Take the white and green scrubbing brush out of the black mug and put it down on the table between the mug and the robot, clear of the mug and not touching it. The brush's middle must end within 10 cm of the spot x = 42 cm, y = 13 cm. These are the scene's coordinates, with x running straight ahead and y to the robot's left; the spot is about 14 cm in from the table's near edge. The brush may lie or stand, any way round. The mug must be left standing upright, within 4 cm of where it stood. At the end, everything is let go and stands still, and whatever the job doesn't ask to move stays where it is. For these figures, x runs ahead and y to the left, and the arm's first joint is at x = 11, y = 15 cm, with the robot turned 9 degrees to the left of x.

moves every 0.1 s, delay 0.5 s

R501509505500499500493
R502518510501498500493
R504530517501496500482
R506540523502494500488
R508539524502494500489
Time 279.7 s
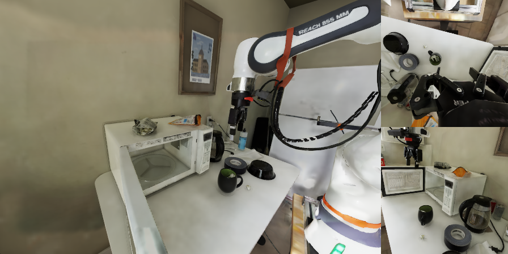C517 R549544380499600494439495421088e643457311

R509541526502494499485
R509541527503494499486
R509542527503494500486
R510544527503494500483
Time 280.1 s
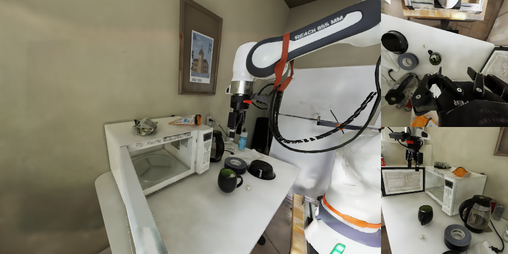C517 R548548382499600494440495420074e641456313

R510545527503494499487
R510545527503494499489
R510546526503494499488
R510547525502494499489
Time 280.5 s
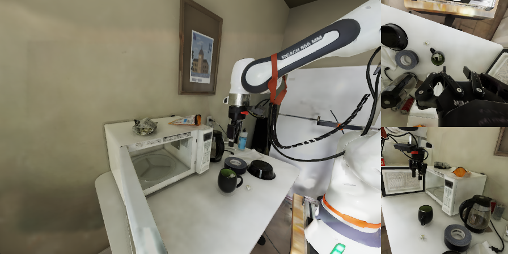C517 R550560388499600495445496417056e636455317

R510546523502495499491
R509544520502495499495
R508540517502496499495
R507534514502496500495
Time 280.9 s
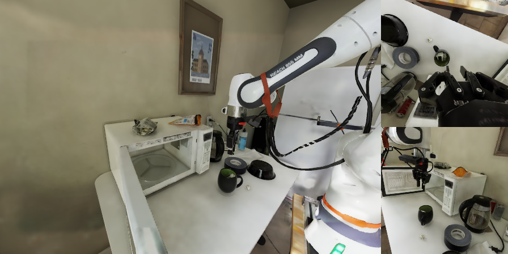C517 R551572394499600497449497414040e629453323

R506528512502497500500
R506521510
R506517507
R505514506
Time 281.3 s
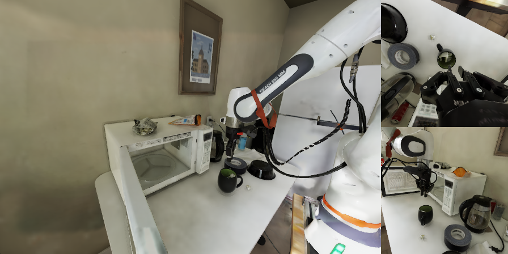C517 R552586399500600498452498412026e621453331

R505512505
R505511504
R505511503
R505511503
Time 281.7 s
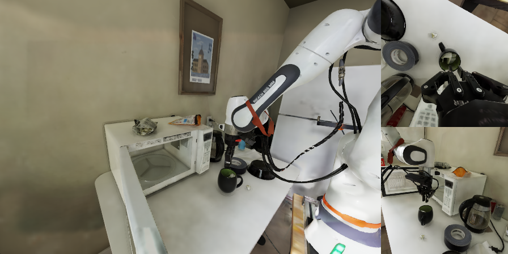C517 R553594402501600499454499411024e615453337

R505509503
R505506503
R505504502
R504502502
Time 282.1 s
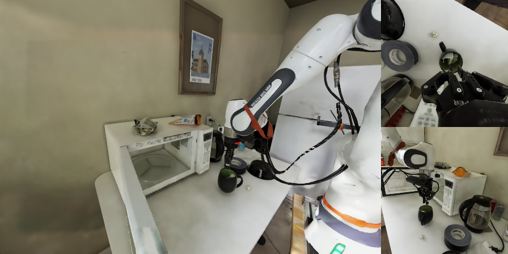C517 R553597402501600499454500411024e612454339

R504501502
R504500502
R503500501
hold
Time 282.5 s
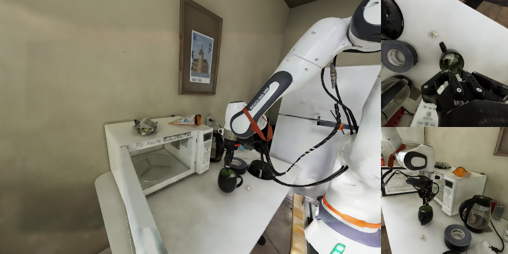C517 R553600403501600499455500411024e610454340

hold
hold
hold
hold
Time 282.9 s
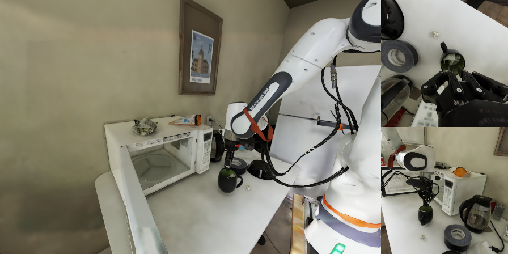C517 R554600403501600500455500411024e610454340

hold
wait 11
R500505498
R500509497
R500517498
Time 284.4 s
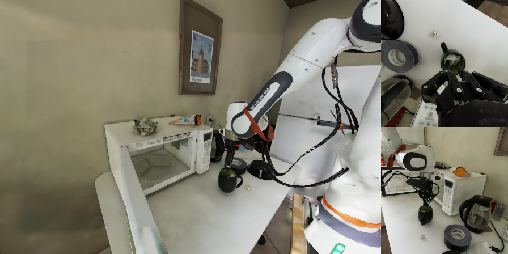C517 R554600403500600500455500411024e611454340

R499524499
R498530501
R498534502
R498533503
R498531504
R497525504
R497521505
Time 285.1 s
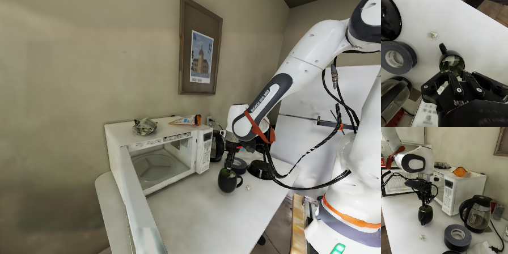C517 R555603402499600500455500411024e609455341

R496515506500500499476
R496511506500500499476
R497508507500500499479
R497507507500500499489
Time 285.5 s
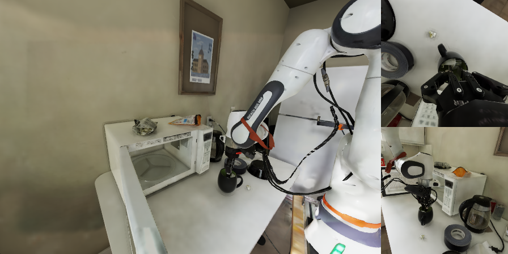C517 R555610401499600500454499411024e604457345

R497507507
R497507507
R497507507
R498507506
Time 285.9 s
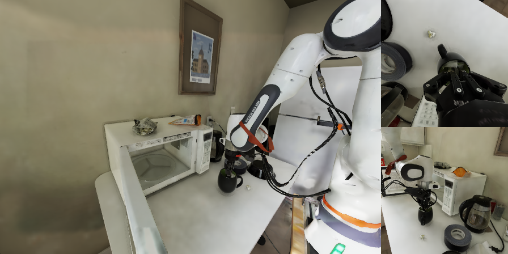C517 R555613401499600500454500411007e602458347

R495503506498500495497
R492499507496500491497
R491492506495500488497
R490485505495500487497
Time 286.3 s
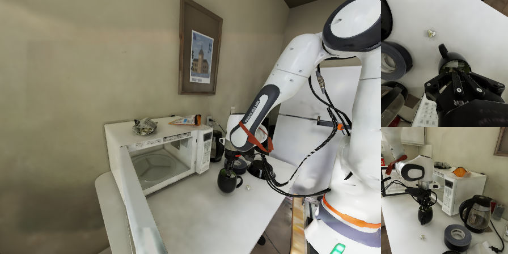C517 R555613401499600500454500411003e601458347

R494477503497500490497
R499471501498501493497
R507464498500501495497
R513456495501501496497
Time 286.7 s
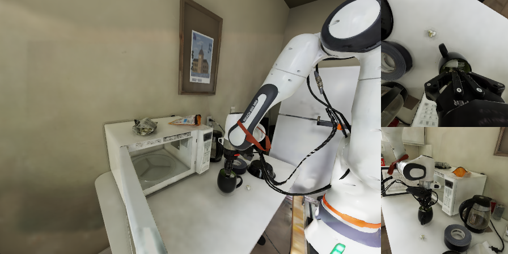C517 R554612402502600497455499411003e601458348

R521446491503501500497
R526440487504501503497
R533437482506501507497
R538437478507501510497
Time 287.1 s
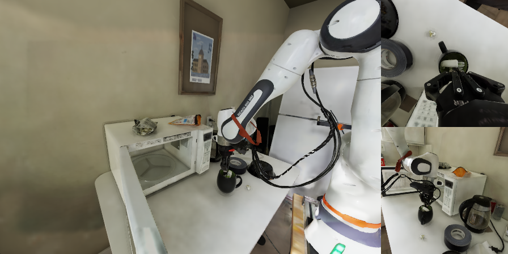C517 R551608402510599493455498411003e601458347

R533453480506501508497
R527470484504500505497
R519486488503499502497
R515495493
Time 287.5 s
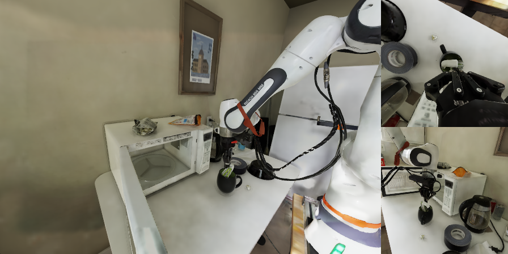C517 R553595402508599494455498411003e611455339

R512499497
R511499500
R509498501
R506497500
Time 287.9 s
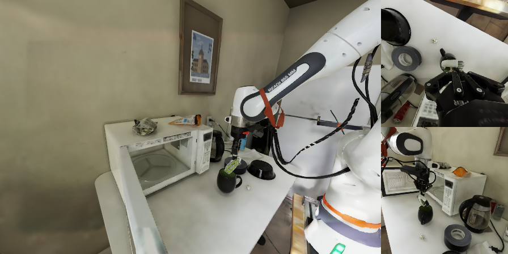C517 R558582398499600499454498411003e628453327

R503497499
R501498499
R500499499
hold
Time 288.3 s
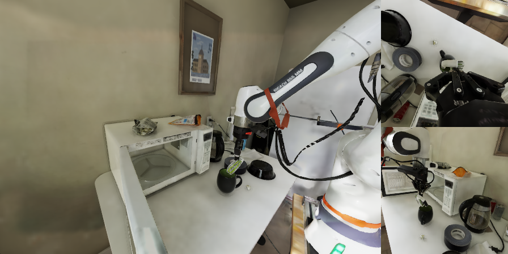C517 R561582397499600500455499411003e631453325

hold
hold
hold
R501500497501505500497
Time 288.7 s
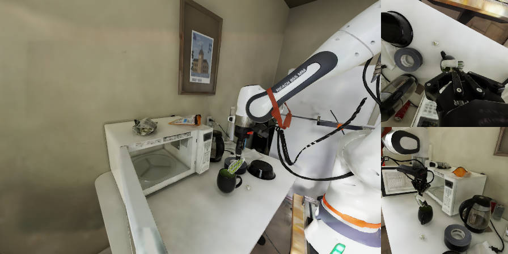C517 R562581397500600500455500411003e632453324

R502500493503509500497
R504500487507515501497
R504499482510519502497
R505499480512521504497
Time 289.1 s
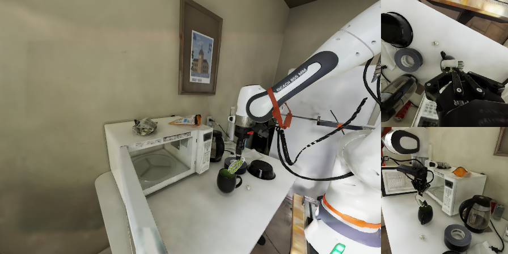C517 R562581397500600500455500411003e632453323

R506498479513522504497
R507498480514523505497
R507497481514523505497
R507497482514523505497
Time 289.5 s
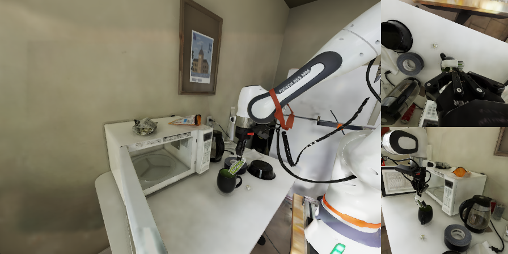C517 R563582395501600502445503416003e634454321

R507497483514523505497
R506498485514523505497
R505501483514523505497e591527580
R503507478512523506497e599537616
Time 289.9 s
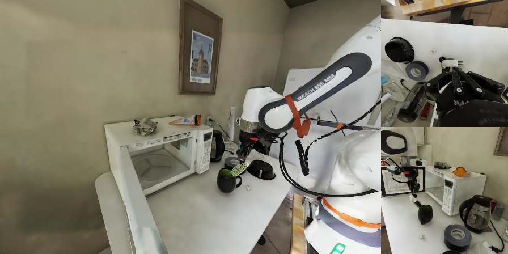C517 R565582388502599513428510432003e638456311

R501513474511525507497e589544632
R500519474512527507497e564545631
R499523474512528507497e534537616
R498526477512528507497e500516586
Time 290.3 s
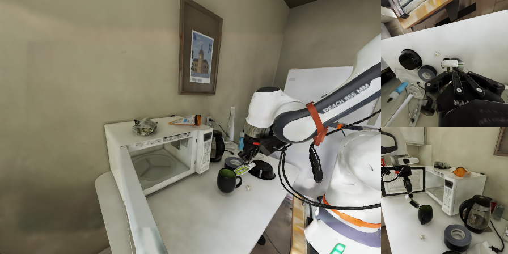C517 R568581385505596526414518452003e647460307

R499527481511527506497e471494553
R501528488511525504497
R503529496511524502497
R504532502511524500497
